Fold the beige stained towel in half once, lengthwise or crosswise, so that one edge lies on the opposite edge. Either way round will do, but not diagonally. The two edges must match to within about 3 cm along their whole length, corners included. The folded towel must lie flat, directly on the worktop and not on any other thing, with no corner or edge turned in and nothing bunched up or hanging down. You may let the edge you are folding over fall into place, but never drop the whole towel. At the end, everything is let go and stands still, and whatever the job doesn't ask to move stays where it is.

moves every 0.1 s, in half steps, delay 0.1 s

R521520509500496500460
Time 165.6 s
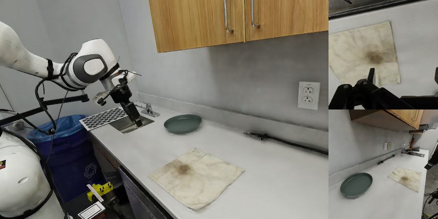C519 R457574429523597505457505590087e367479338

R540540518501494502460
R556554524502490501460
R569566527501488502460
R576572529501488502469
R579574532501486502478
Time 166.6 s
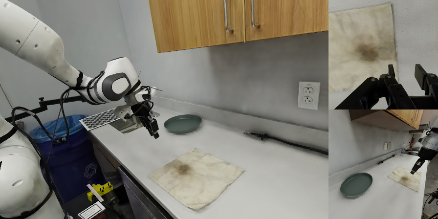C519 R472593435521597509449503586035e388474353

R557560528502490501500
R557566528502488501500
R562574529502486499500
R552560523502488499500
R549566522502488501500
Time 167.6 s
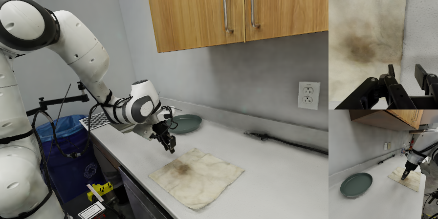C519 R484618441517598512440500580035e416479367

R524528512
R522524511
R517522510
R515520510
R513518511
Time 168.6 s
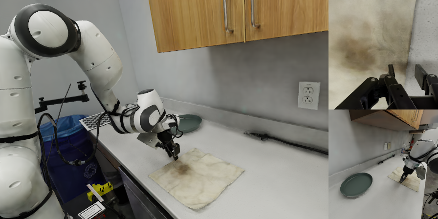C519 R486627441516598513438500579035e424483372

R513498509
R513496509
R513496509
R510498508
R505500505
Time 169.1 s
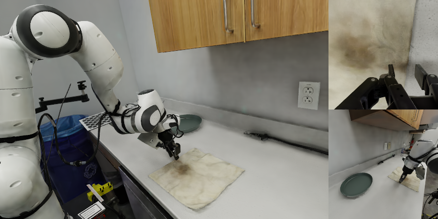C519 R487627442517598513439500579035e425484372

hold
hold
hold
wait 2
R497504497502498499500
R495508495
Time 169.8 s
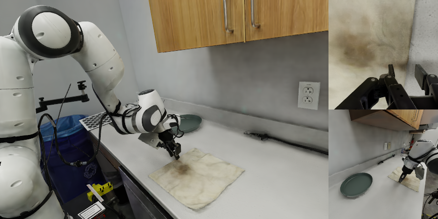C519 R488627443518597514439500579035e426484373

R492512492
R489516491
R489518491
R490514492
R492514494
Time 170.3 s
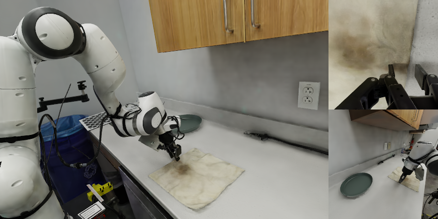C519 R488629442518597514438500579035e427485374

R492516494
R493512496
R493514496
R493520496
R492518494
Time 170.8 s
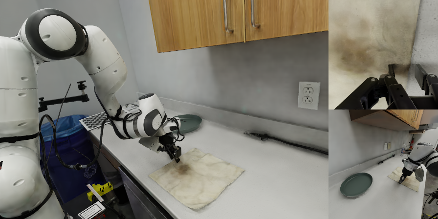C519 R488631442518597514438500579035e427486375

R500500500500500500500
hold
hold
hold
hold
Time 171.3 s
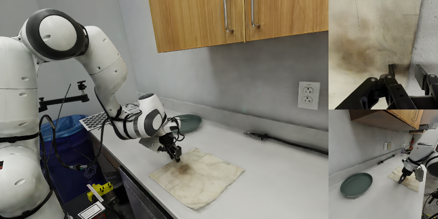C519 R488631443519597515438500579035e427486375

hold
R498502499500500500464
R498502499500500500464
R498502499500500500466
R495504497498500501475
R496506493499500502484
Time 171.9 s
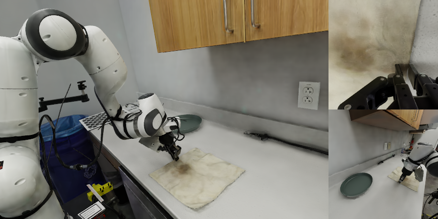C519 R488630443519597515438500578012e427486375

R498506492498500501491
R498504492498500501491
R498504492498500501491
R498502494
R496502495
R496502495
R496502495
R505474486
R510446476
R522408461504500505491
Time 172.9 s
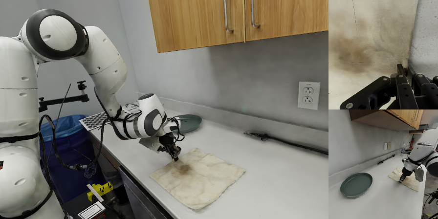C519 R488631442519597515438500579009e427485374

R531374452510500508491
R541356443517498510491
R529382453514496506491
R530386450517496510491
R531388446522496513491
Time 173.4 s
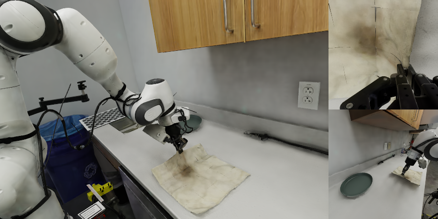C519 R495614433512597520441490580009e418479364

R544380440528496517491
R557378437531496516491
R567384434531496516491
R552414461525496508491
R534444489517494502491
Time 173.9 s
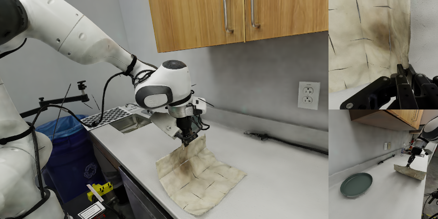C519 R503598418499594533445472579009e410476358

R516466514510494499491
R505474526508494498491
R507476525507494496491
R509476525507496496491
R509478518505496496491
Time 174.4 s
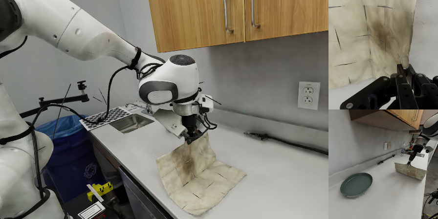C519 R505595416497593537445468577009e409475357

R505484511
R503492503
hold
hold
R499500496
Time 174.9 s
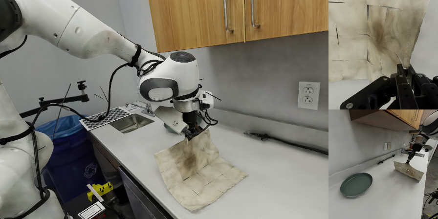C519 R506592419498592539443467575009e409475357

R499500496
hold
hold
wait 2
R516494475507502504491
R532488452513502509491
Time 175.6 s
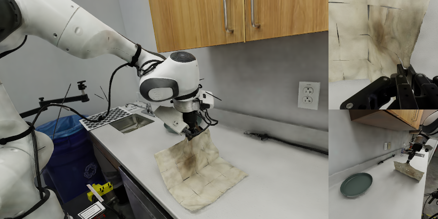C519 R506592418498592539443467575009e410475357

R546484440515502510491
R558494430518500512491
R565510433520500513491
R566526438521500515491
R567548442521500517491
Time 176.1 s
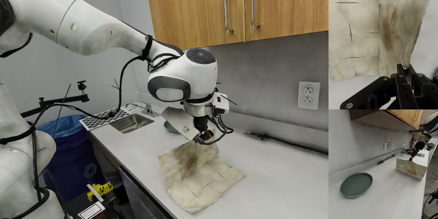C519 R512589406493588548446456572009e413476354

R566564447521500517491
R565574449519500518491
R564582452514500513491
R562586454508498508491
R560586455
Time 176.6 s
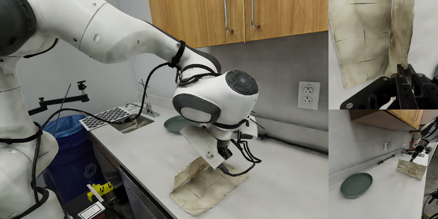C519 R521598394486581557451444567009e428481350

R555590458
R551588459
R546584463
R539576467
R534570474
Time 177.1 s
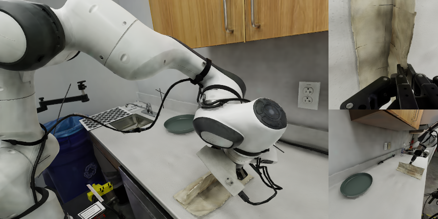C519 R528611387484579560451441564009e440488346

R529562478
R524558481494500500491
R522552484493500498491
R521550484493500498491
R518548483493500498491
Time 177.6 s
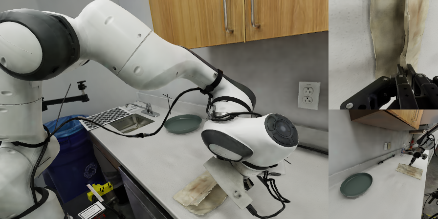C519 R530617385484578561451440564009e446493345

R518548483494502500491
R518548483494502500491
R518546483494502500491
R517540485493500498491
R515534488493500498491
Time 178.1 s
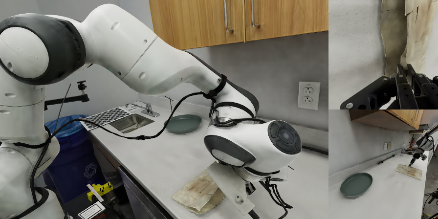C519 R531620384484578561452440564009e448494344

R513530488493500498491
R513530488493500498491
R511530489493500498491
R509528489494500500491
R507520494
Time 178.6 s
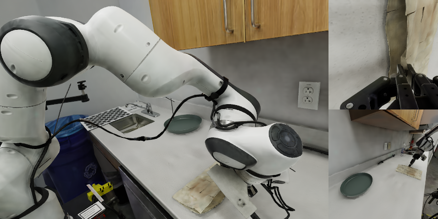C519 R532622383485578560451441564009e449495344

R503512497
R501504498
hold
hold
hold
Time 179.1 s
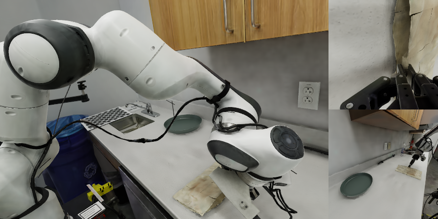C519 R533625383484580558450442565009e450497345

hold
hold
hold
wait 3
R496498501
R496498501
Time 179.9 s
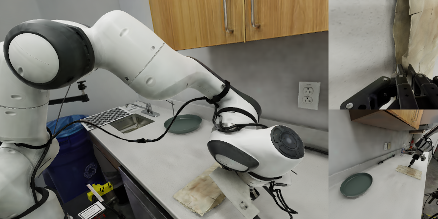C519 R533625382484580558451442565009e450497345

R496498501
R496498501
R496498501
R496498501
R496498501
R496496501500500500540
R496494501500500500540
R501482496500500500540
R506472492500500500540
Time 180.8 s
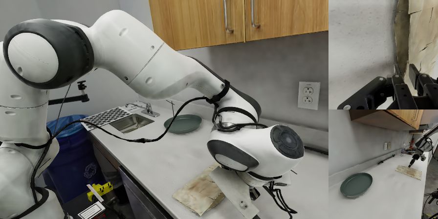C519 R533624382484580558451443566022e450496345

R510456485495500497540
R515442477490500492540
R515420473484500488540
R517406471479498483535
R512404474476500482527
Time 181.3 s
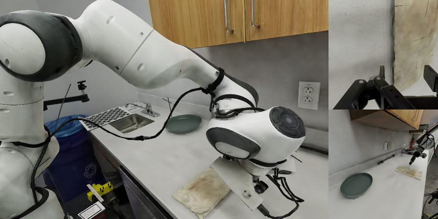C519 R536615379488584553449449569064e445492346

R507408481474500482518
R499442490482500488510
R494472493490500492500
R494498493
R497512490
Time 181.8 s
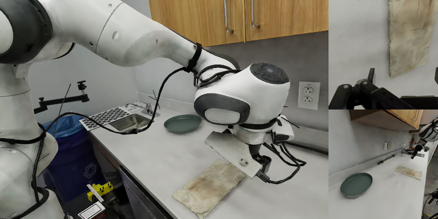C519 R538601377495590544444461573087e435485348

R500514492
R503510495
R504506499
R504504501
R504504501
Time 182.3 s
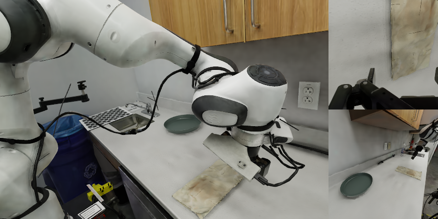C519 R537602376496590543445462574087e435485348

R504504501
R504504499
R504502499
hold
hold
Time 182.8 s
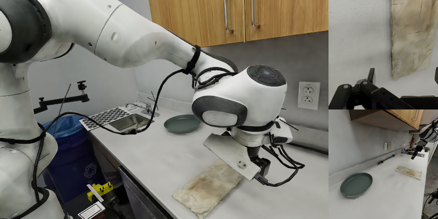C519 R537602376496590543445463574087e435485348

hold
hold
hold
hold
hold
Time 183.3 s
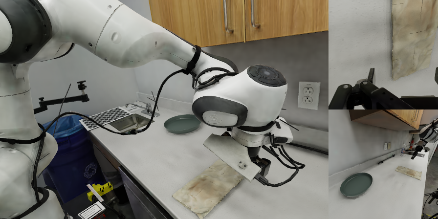C519 R537602376496590543444463574087e435485348

hold
hold
hold
hold
hold
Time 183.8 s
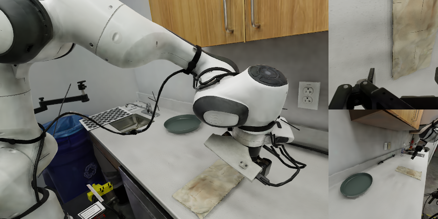C519 R538602376496590543444463574087e435485348

hold
hold
hold
hold
hold
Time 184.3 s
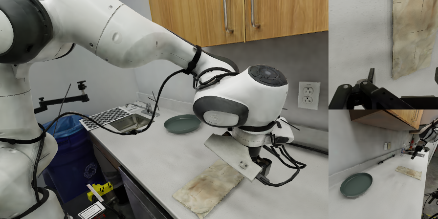C519 R538602376496590543444463574087e435485348

hold
hold
hold
hold
hold
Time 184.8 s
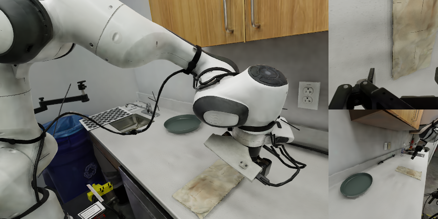C519 R538602376496590543444463574087e435485348

done
